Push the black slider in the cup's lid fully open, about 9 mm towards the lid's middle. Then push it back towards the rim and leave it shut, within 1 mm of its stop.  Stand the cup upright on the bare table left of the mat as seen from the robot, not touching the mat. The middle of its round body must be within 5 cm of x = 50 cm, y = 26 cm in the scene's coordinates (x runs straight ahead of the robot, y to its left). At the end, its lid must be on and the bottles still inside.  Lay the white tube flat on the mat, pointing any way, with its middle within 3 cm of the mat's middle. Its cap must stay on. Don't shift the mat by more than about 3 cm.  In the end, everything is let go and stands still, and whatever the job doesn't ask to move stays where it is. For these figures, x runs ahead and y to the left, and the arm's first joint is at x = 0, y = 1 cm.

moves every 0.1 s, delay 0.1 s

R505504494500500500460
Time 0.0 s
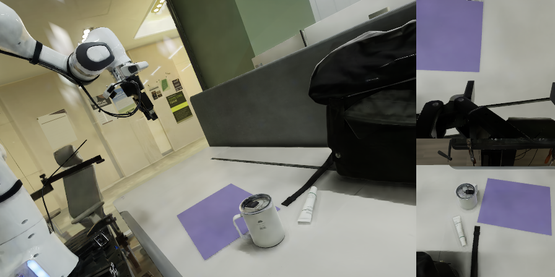C511 R441509469508599511456493589089e363402377

R509508488499499500460
R517515477499499500460
R524520469498498500460
R524518472499498500460
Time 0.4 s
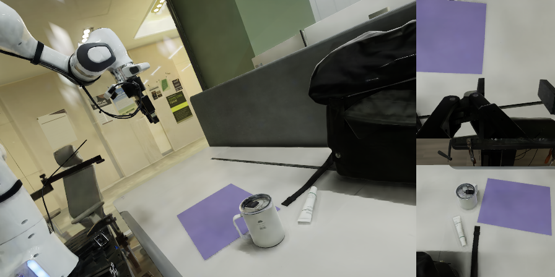C511 R444512465507599510456494590057e364402377

R525519471498497499464
R526520470498496499474
R528522467498496499483
R522517474499497499493
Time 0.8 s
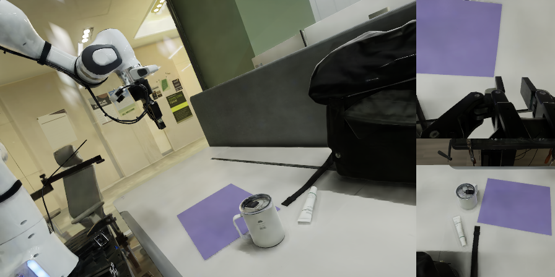C511 R450517456506600508455496589020e367402378

R523518473499497498500
R524519472499497498500
R527521467498496498500
R523517473498497499500
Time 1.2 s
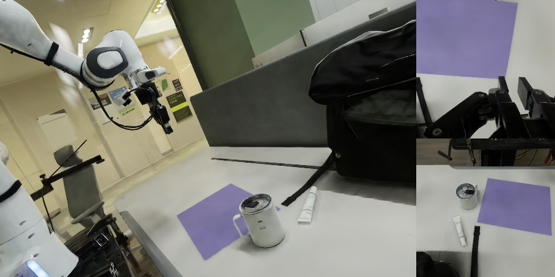C511 R456523448506600507453497588021e370402378

R524518472498497499500
R525519471498497499500
R528521467498496498500
R523517473499497498500
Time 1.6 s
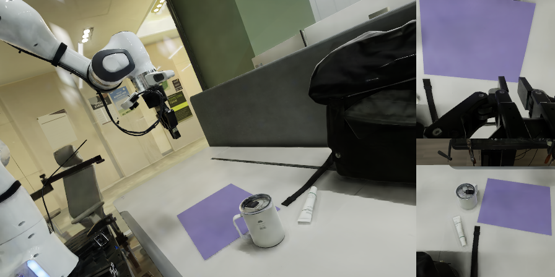C511 R462528440505600505452498588021e374402379

R524518472498497499500
R525519471498496499500
R528522467498496499500
R524517474498497499500
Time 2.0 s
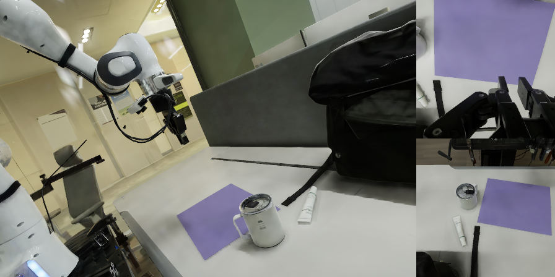C511 R468534432505600503451500587021e379403380

R525518473498497499500
R527519473498496498500
R531520469498496498500
R527516475498497499500
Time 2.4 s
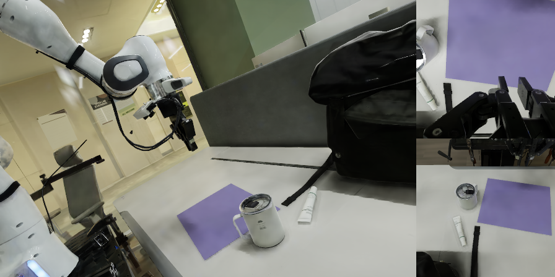C511 R473539423505600501449501586021e385404381

R528517473498497499500
R530519472498496499500
R532521468498496499500
R527517474498497499500
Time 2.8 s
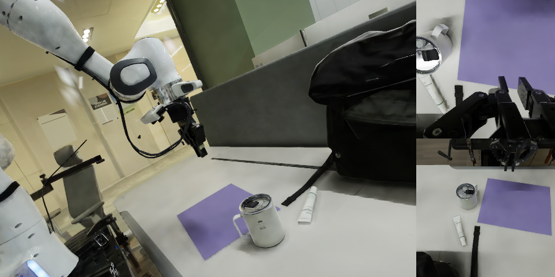C511 R479545415504600500448502585021e391406382

R528518473498497499500
R530519472498496499500
R533521468497496498500
R528517473498496498500
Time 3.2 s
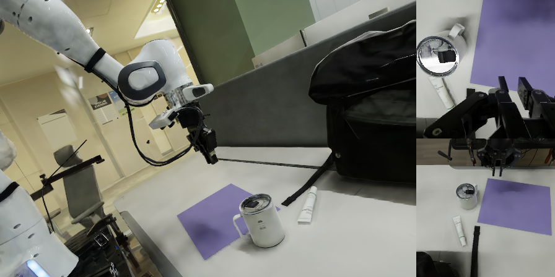C511 R485550407504600498447504584021e397409383

R528519472498497499500
R529520471498496499500
R531521468497496499500
R527517474498497499500
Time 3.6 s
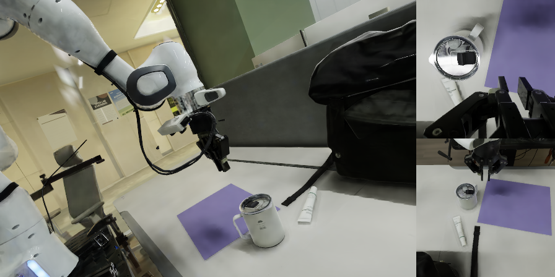C511 R491556399504600496445505583021e404412383

R526516476498497499500
R524514479498497498500
R523513480498497498500
R521511481498497498500
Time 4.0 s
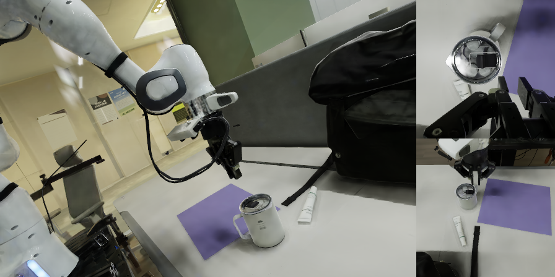C511 R496560393504600495444506583021e410415382

R518509484498497499500
R516507486499497499500
R515506488499497499500
R514505489499498499500
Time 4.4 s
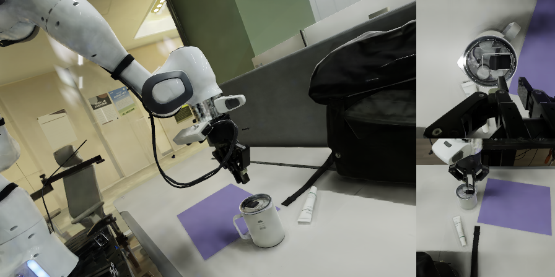C511 R499563389503600494443507582021e413417382

R513505489
R513505489
R512505489499498498500
R510503491499497498500
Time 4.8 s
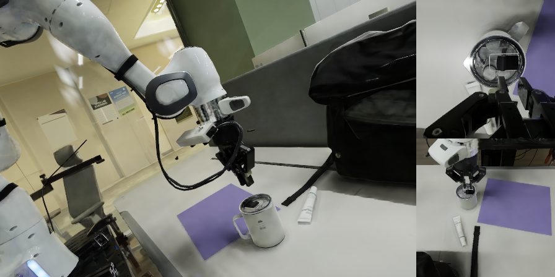C511 R501564387503600494443507582021e415418382

R509502493499497498500
R508500495
R507499496
R507499496
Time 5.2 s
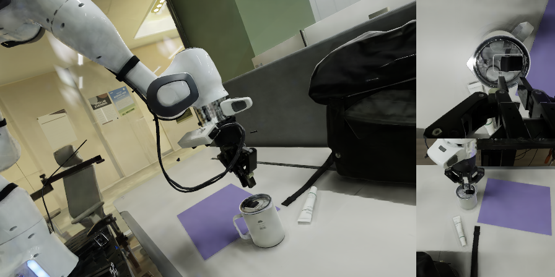C511 R501565387504600493443508582021e415419382

R507499496
R506500496
R504500497
R502501498
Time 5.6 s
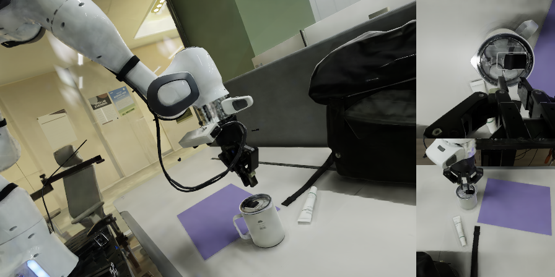C511 R503564386505600493442509581021e416419382

hold
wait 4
R497506499
R495512498
R493519497
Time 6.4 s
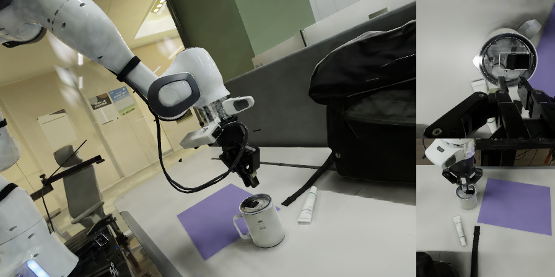C511 R503565385505600493441509580021e417420382

R491522496
R490519497
R490516497500499500500
R491513498
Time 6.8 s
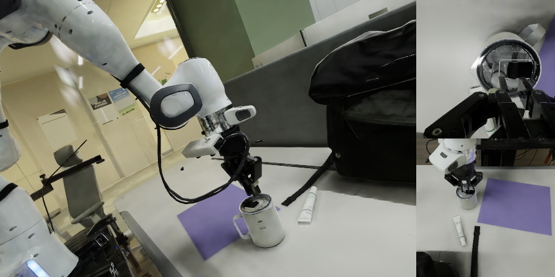C511 R502571385505600493441509580021e419422382

R492510498
R493507498
R494505499
R495504499
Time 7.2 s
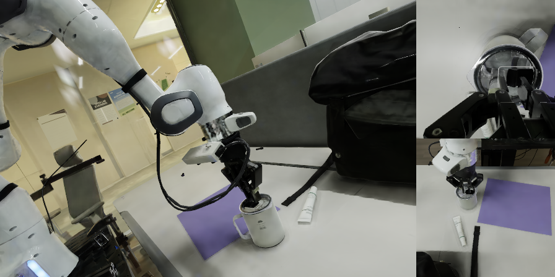C511 R501574384505600493441509580021e421424382

R495504499
R496504499
R496504500
R496504500
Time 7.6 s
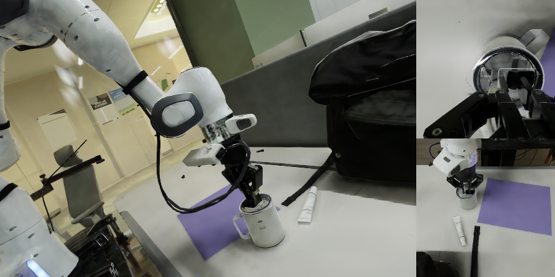C511 R501575384506600493441509580021e421424382

R496504500
R496504500
R497504500
R497503500
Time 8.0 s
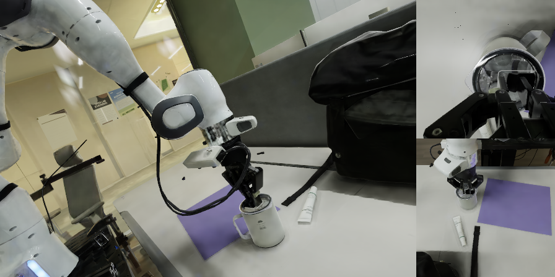C511 R500576384506600492441509580021e422425383

R497502500
R497502500
R497502500
R497502500
R497502500
R497502500
R497502500
R499502497
R501502494
R501502494
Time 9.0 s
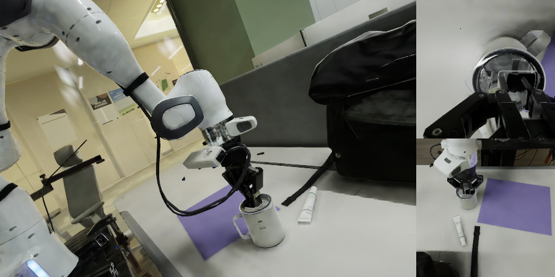C511 R501576384506600493441510580021e422425382

R501502492
R502502491
R502502492
R502502491
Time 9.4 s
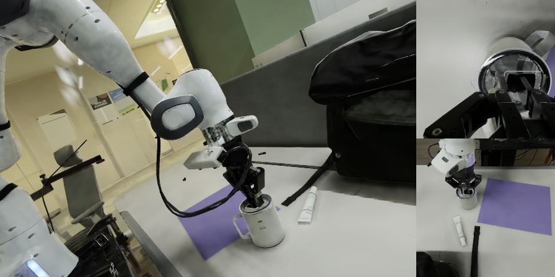C511 R502576382507600493441510580021e422425381

R503503491
R502503493
R502503495
R501503497
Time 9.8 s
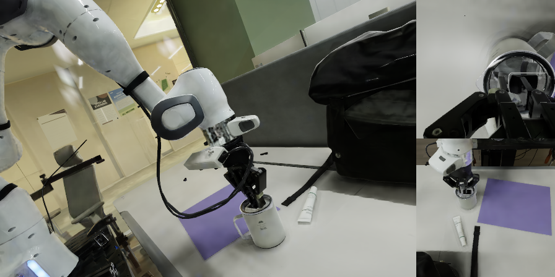C511 R502576380507600493441510580021e422425381

R501503499
R501503499
R501503499
R501503499
R501503499
R496502502
R492502504
R490501505
R487501507
R485501508
R483501510
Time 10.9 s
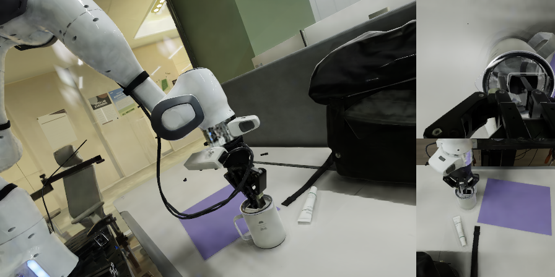C511 R502576380507600493440510580021e422425381

R482501510
R482501511
R483501509
R484501507
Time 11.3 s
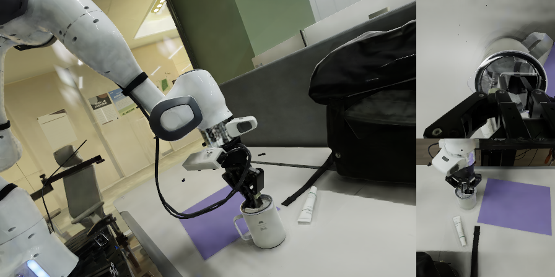C511 R500576382507600493439509579021e422424381

R486500505
R486500505
R487500505500502502500
R487500505500502502500
R487500505500502502500
R487500505500502502500
R487500505500502502500
R488495503500502502500
R489490501500502502500
R488484501500502502500
R486478500500502502500
R477476500501509501500
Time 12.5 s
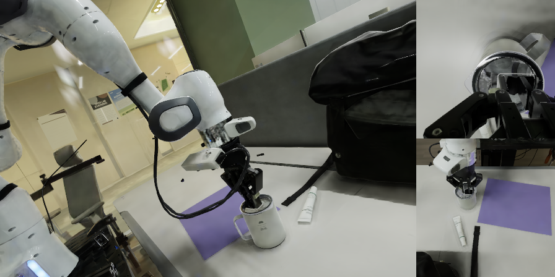C511 R500576382507600493439509579021e421423381

R469475500503516500500
R461478500505522499528
R458481500506525497528
R457486501506527496526
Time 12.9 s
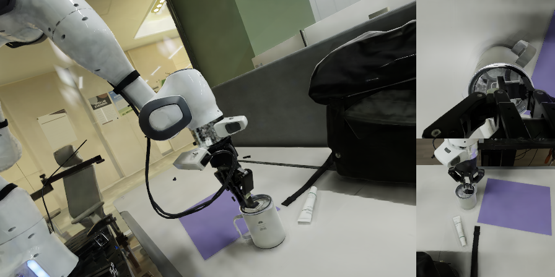C511 R493573382506600495452507587033e417420380

R457490501506528495516
R464498502506528494507
R471506504506528494500
R484513506506527493500
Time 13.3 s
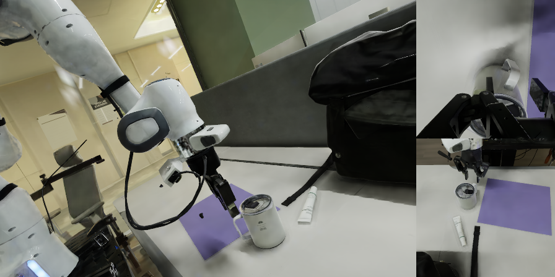C511 R483575381511599498475504597049e415418380

R496518505505527493500
R501515503504521495500
R508515502503515497500
R512513502502510498500
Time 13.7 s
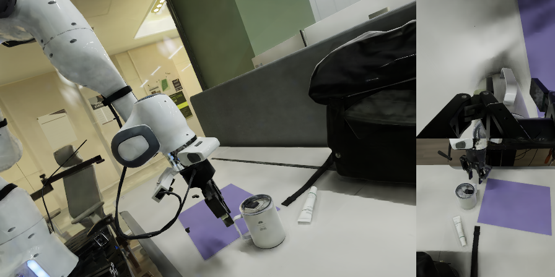C511 R481580381516599499494502600049e418421380

R517511502502508498500
R517510503502507499500
R514509503502506499500
R512508503501505499500
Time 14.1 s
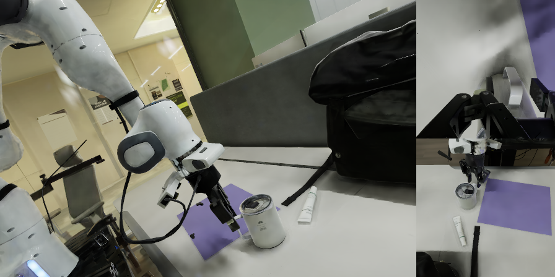C511 R485584381517599499498501600049e422424380

R511507503501505499500
R510507504501504500500
R511506504501504500500
R509505504501504500500
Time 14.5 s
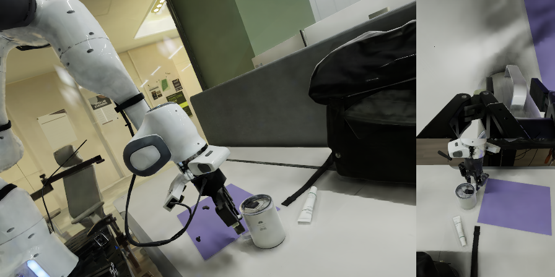C511 R487586381517599499499501600049e424427380

R507503503501504500500
R505500503501504500500
R504499503501504500500
R503497503501504499500
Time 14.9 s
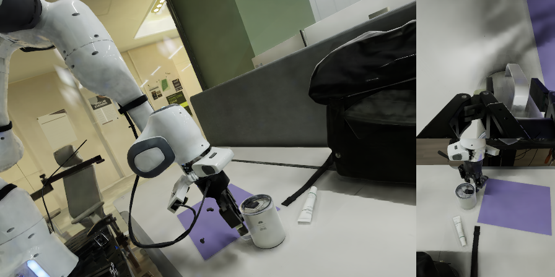C511 R488587381517599499499501600049e426428381

R503497503501504499500
R502497503501503500500
R502498503
R500498502
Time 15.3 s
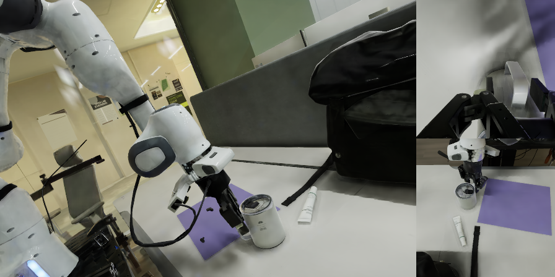C511 R489587382517598500502500600049e426428381

hold
hold
hold
hold
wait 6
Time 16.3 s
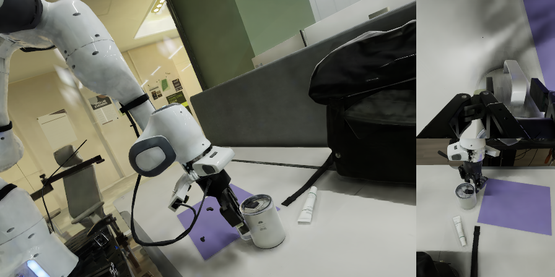C511 R489587382517599500503500600049e426428381

hold
hold
hold
hold
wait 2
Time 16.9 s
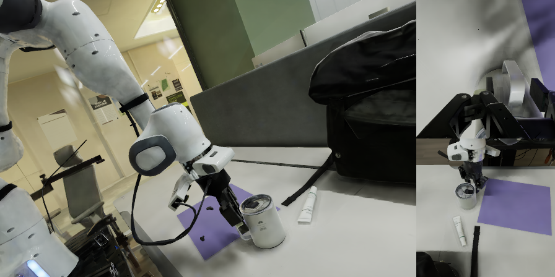C511 R489587382517599500502500600049e426428381

hold
hold
R499500499500500500460
R500500499500500500460
R500500499500500499460
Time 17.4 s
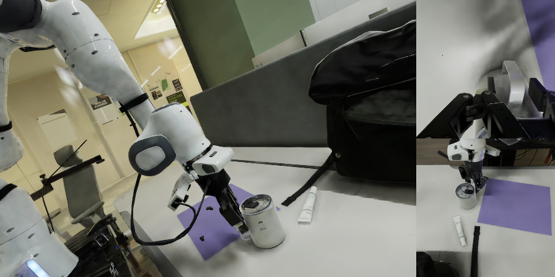C511 R489587382517599500502500600036e425428381

R501500499500500499464
R501500499500500499474
R502499499500500499484
R502499499500500499486
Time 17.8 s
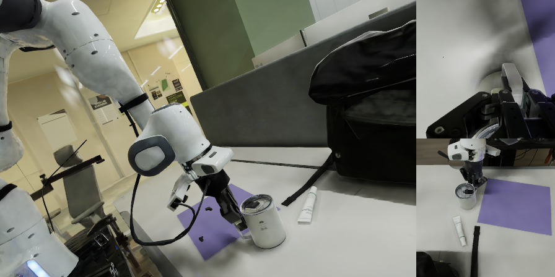C511 R488587382517599500502500600015e425427381

R502499499500500499486
R502499499500500499486
R502499499
R502499499
R502499499
R502499499
R502490499
R502481500
R499467505500495499490
R496455510500490500490
R486460524500486501490
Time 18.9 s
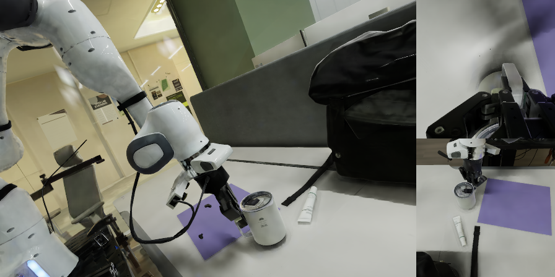C511 R489582382518598500501500600015e422425381

R478469535500484501490
R471479544499483502490
R475488536499487502490
R476492536499487502490
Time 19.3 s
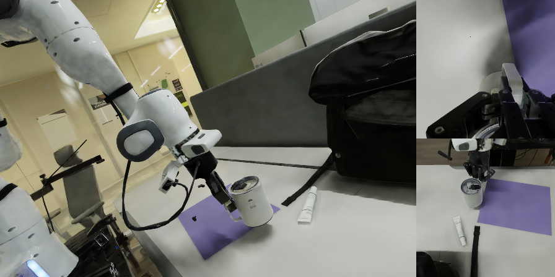C511 R483576392518598503487500599015e416419383

R478493536499487501490
R477494540500485501490
R482493534500488500490
R482493536500487499490
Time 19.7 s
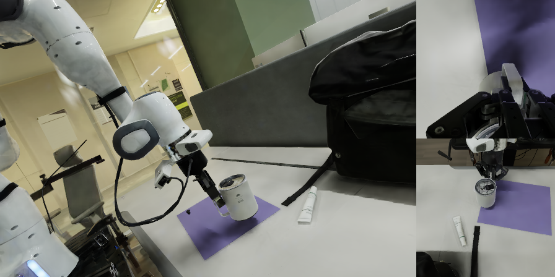C511 R476576402516599504476499597015e413418386

R482492537500486499490
R480492542500484499490
R484493534500487499490
R483493536500487498490
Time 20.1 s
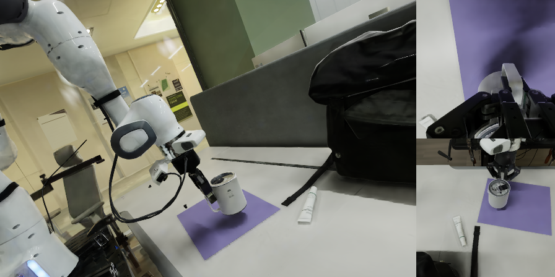C511 R471576413514599506465499594015e411417390

R483493537500486498490
R480493542500485498490
R484493535500487498490
R483492536500487498490
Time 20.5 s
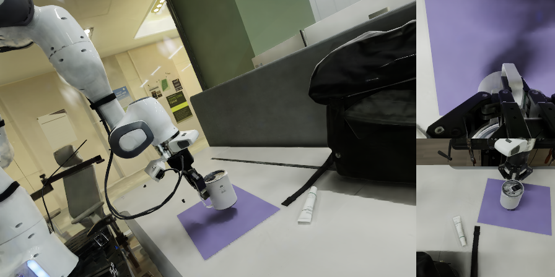C511 R465576423514599508454499589015e408417394

R482493538500486498490
R480493542500485499490
R485493535500488499490
R484493536500488499490
